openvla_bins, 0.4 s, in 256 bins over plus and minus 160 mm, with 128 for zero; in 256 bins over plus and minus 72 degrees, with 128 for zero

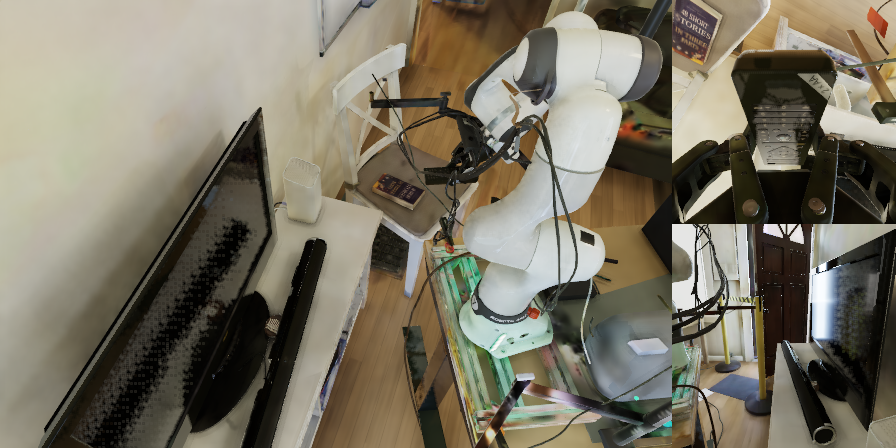R 349 -148 1368, -51 53 68, 4 81 -59, 55. Camera 1223, 0 -62 -79

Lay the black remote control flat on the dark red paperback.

147 141 189 126 154 150 43
